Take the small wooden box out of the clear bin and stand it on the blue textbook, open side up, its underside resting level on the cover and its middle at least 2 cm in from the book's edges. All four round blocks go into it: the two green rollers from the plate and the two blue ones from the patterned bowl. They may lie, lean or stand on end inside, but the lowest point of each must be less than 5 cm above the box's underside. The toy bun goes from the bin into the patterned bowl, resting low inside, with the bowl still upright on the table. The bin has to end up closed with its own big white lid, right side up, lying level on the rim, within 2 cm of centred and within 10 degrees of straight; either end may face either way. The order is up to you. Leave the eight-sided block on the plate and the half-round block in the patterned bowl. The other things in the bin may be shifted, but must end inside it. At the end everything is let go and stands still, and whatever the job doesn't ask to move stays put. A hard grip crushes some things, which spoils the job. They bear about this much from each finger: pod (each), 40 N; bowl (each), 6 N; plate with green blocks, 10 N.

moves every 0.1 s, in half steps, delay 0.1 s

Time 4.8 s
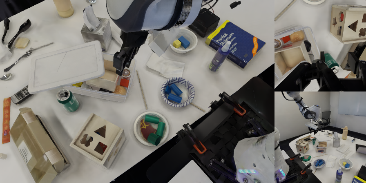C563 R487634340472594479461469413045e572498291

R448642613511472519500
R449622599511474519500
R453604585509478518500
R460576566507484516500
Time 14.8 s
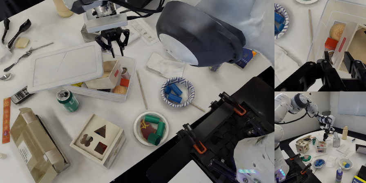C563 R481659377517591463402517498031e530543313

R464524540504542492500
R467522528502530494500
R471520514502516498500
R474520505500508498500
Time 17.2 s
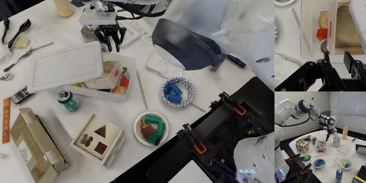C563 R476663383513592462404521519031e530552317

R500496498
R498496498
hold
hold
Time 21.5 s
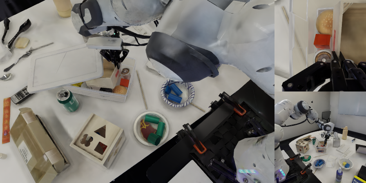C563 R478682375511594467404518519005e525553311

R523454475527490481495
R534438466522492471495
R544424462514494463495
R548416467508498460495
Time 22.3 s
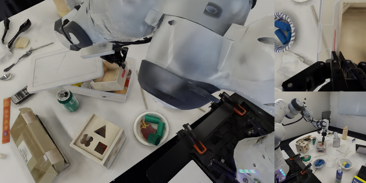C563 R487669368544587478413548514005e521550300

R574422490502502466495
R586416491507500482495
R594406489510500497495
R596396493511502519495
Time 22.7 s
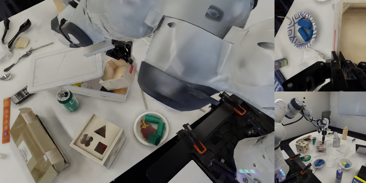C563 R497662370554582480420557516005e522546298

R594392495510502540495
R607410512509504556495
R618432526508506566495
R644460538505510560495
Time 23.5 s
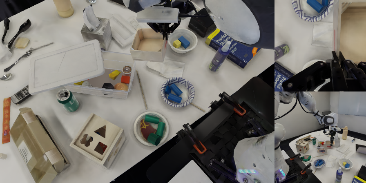C563 R537650393520597489407522529005e543519303

R650502578503512522495
R647502582503512522495
R645504590505512522495
R646506600507510520495
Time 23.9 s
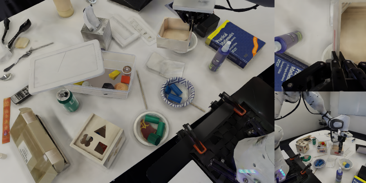C563 R564652406511599489408514536005e552519316

R646508608507510518495
R648512606507510516495
R650516602507510516495
R653524582505508514495
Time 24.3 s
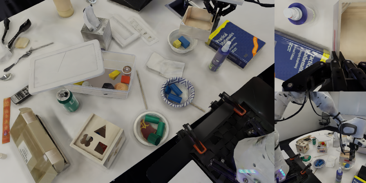C563 R591654422504600493410507543005e563524329

R656528564503508514495
R654532536501506512495
R651532518501504512495
R644532502503504512495
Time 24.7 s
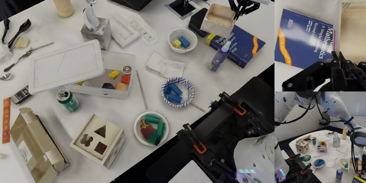C563 R620660428501600494412503548005e576531339

R638532493503502512495
R618530492503502510495
R600530495503502510495
R564548501504500508495
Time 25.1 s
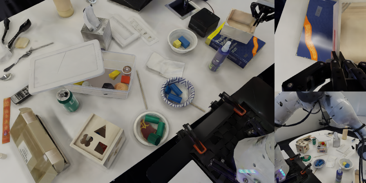C563 R643667424498600494413501550005e587537345

R536566504504498508495
R512572507504498506495
R501572512
R495556516
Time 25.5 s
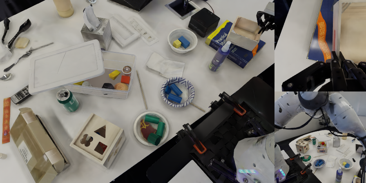C563 R649678422496600494413499550005e593543348

R493540518
R493516520
R495510518
R495508516504500502532
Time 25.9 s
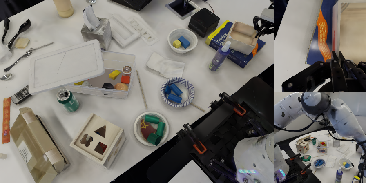C563 R649682422496600494413499550005e593547350

R495508514504500502532
R493508514504500502530
R495502512504500502521
R497494510504500502512
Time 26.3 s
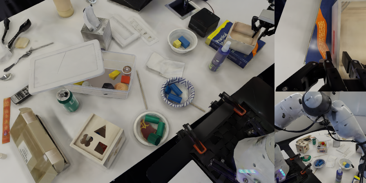C563 R648685423496600494413499549034e594548350

R498490506
R498488502
R496490500
R494492498
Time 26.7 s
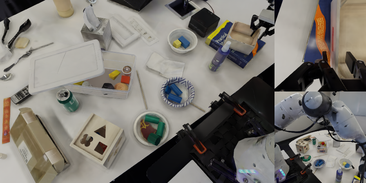C563 R649684424496600496413498550037e595549350

R494492496
R496494494
R498496492
R497498490
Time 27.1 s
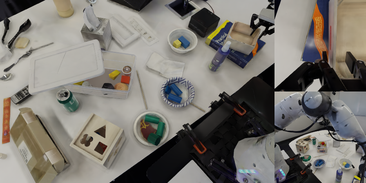C563 R648683425495600496413498549037e595548350

R497498490
R498498492
R500498494
R500498496
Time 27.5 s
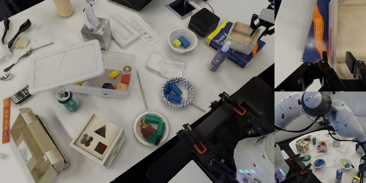C563 R648683424495600496413497550037e595547350

hold
hold
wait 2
R502480500
R502460502
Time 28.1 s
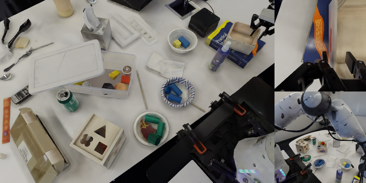C563 R648683424495600496413497549037e595546349

R502432502
R502412498
R483418491496498500500
R465432484494494502500
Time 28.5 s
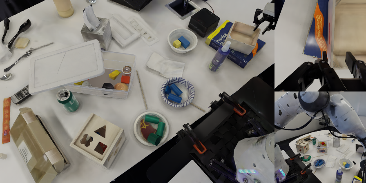C563 R649673426495600498412497548037e594541347

R425460478492486504500
R396484472490476505500
R358498468488464505500
R332504465486456507500
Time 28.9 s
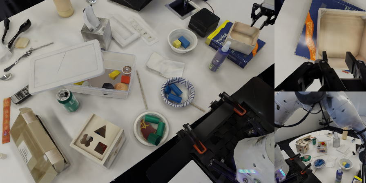C563 R635669424493600494407496538037e589535344

R316502462486452507500
R314500460486450509500
R321500450486448509500
R329500441486448509500
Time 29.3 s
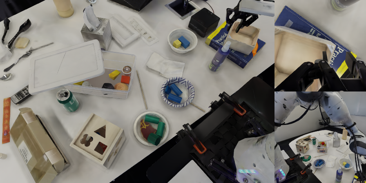C563 R604670419492599486401493512037e580531340

R340502423486446509500
R347506408486446509500
R360508387486446509500
R369512375486446509500
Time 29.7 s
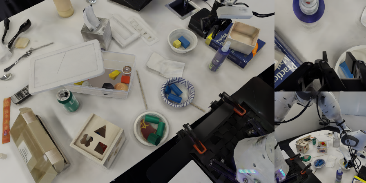C563 R577672407492597476402488482037e572527335

R386514362488448509500
R400516355490448509500
R418518358492452506500
R431516364492456506500
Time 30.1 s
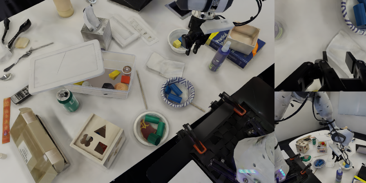C563 R557676384495594467412480456037e566523330

R448514385494464504500
R459510404496470504500
R474506435498480502500
R486504457500486502500
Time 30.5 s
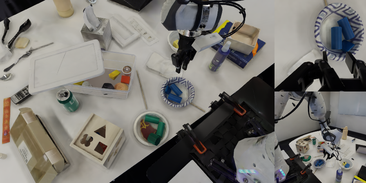C563 R547678365498593463423475441037e563520325

R499502484502494500500
R506500502
R511500511
R511500513
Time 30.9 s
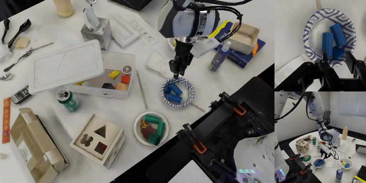C563 R545678362499593462426474438037e562519324

R511500513
R511502513
R511502513
R509502510
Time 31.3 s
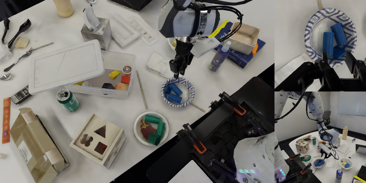C563 R546678363499593463426474438037e562519324

R504502508
R498502504
R496502502
R496502502
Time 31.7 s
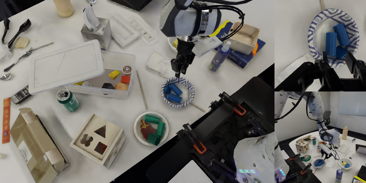C563 R547678363499593463425475438037e562519324

R496502502
R496502502
R498502502
R498502504
R498502504
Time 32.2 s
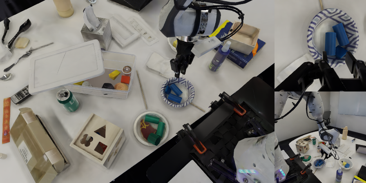C563 R547678363499593463425475439037e562519324

hold
hold
hold
hold
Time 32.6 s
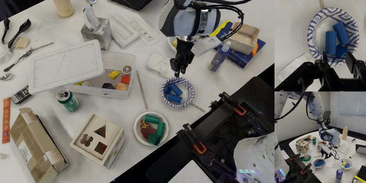C563 R547678364499593464425476439037e562519324

hold
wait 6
R502508492504494506500
R505516486509488510500
R505534476513484513500
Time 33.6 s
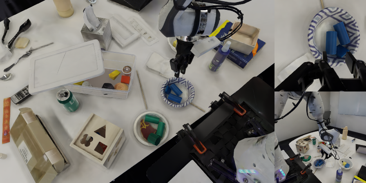C563 R547679364500594465426476437037e562520324

R506548466513484515500
R506556466511488511500
R506558470506492508500
R505556476504496506500
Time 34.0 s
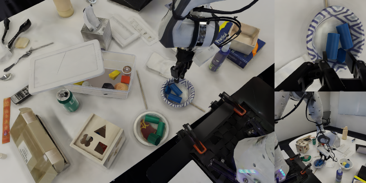C563 R547687360498595469431476432037e561522326

R501556480502498506500
R501548484502498506500
R499542490502498506500
R496534494502498506500
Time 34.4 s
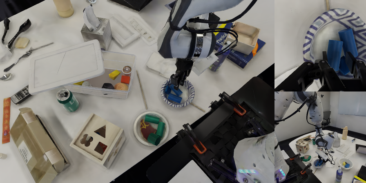C563 R548694356499595469432476431037e560527330

R494530498502500506500
R494528498502500508500
R494526498502500508500
R496520500502498506500
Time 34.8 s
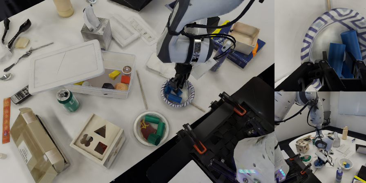C563 R547698355498595469432476431037e559530332

R496512502502498506500
R496506504502498506500
R494502504502498506500
R496500502502500506500
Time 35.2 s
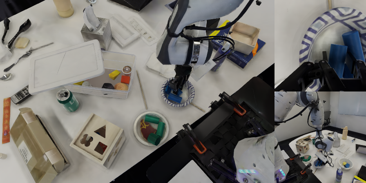C563 R547700355498595469432476431037e559532333

R496500502502500506500
hold
hold
hold
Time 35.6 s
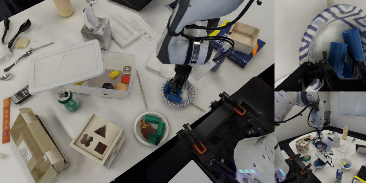C563 R547700356496595470432475431037e560532334

hold
R500498496
R500498496
R502498496
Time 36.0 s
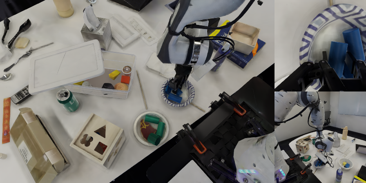C563 R547700356495595470432475431037e561532334

R502498496
hold
hold
hold
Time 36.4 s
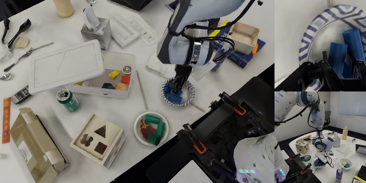C563 R547700355495595470432475431037e561532334

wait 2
R500498500500500500463
R500498500500500500463
R500498500500500500466
R500498500500500500471
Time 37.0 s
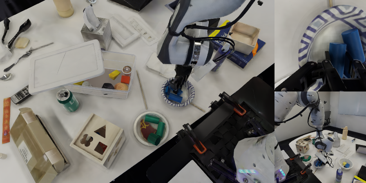C563 R547700355495595470432475431029e561532334

R500498500500500500471
R500498500500500500471
hold
hold
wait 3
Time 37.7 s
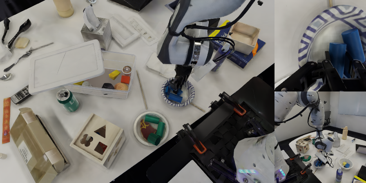C563 R547700355495595470432475431029e561532334

hold
R500478498
R502458496
R508432498
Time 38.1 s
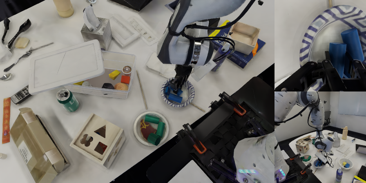C563 R547699355495595470433475430029e561530333

R514410499
R535392516500498502490
R552382531500498504490
R563394557502496506490
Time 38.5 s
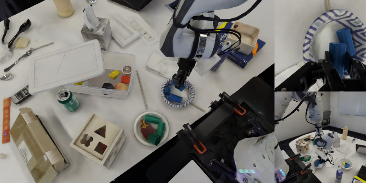C563 R549687358494596473433476430029e565521327

R568410576502494508490
R572436610505490512490
R576458640507488514490
R577474672507488518490
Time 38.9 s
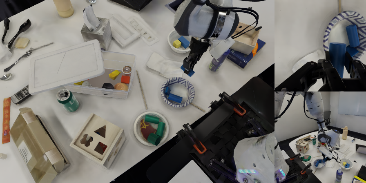C563 R558674372489597477436476427029e573515324

R581484692507488518490
R595492693509486518490
R610502688509484518490
R635510659509484518490
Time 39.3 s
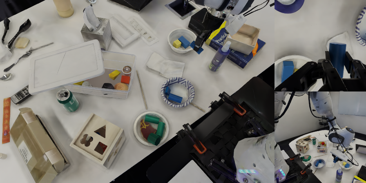C563 R571668399480597484441475423029e583517330

R654514636507484518490
R672516599507486518490
R678516572507488518490
R675516547507488518490
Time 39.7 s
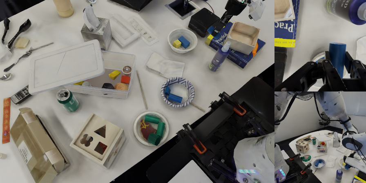C563 R596666414474596489448476418029e595523336

R668514533507490518490
R644516526505490516490
R621518523505492514490
R587540521503492512490
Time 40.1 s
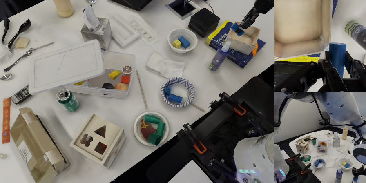C563 R621666416468594492452476415029e607527338

R561562521503494510490
R533588518500496508490
R515606515498496506490
R509606516
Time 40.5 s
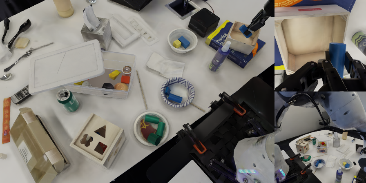C563 R628673417465593492454475414029e613533341

R509600518
R513586517
R515572517
R517552517
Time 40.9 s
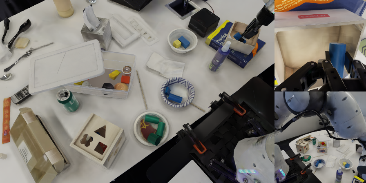C563 R627684417465593490455474414029e614540344

R515536515
R515524515502500502514
R513520513502500502508
R513518511502500502508
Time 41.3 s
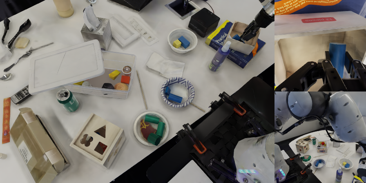C563 R627686418465593490455475414035e614543346

R512520507
R510520505
R508516504
R504510504
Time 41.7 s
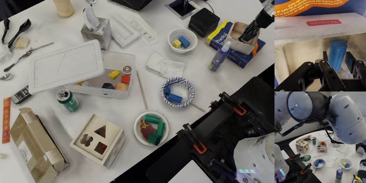C563 R629688419464593491455475414036e616545346

hold
hold
R498496498
R500496496
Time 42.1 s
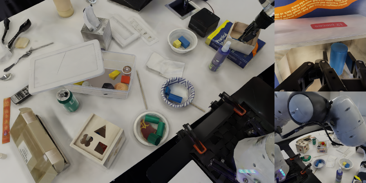C563 R629689420464593492455475414036e616546346

R500496494
R500496494
R500496494
R500496494
R500496494
R500496494
R500496494
R500496494
R500496494
R500496494
R500496494
R500496496
R500498496
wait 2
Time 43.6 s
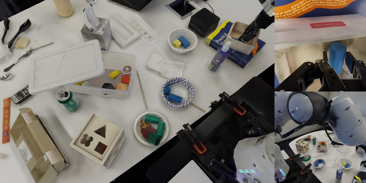C563 R629688419464593491456475414036e616545346

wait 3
R508480502
R514462503
R522436507
R526416507
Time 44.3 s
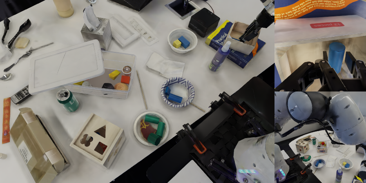C563 R630685419465593491456475414036e616543345

R516406503
R506402500
R473422491498502498500
R447442485498500496500
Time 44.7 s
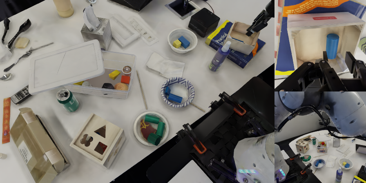C563 R633670421465593491456475413036e614536342

R399462475496498492500
R364474469493496488500
R334478465495494484500
R318476464497492482500
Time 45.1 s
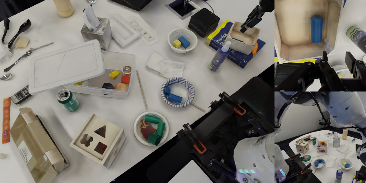C563 R615665417468594486458473413036e606527338

R315480446497492480500
R320484432497494480500
R339498409497494480500
R352510390499494480500
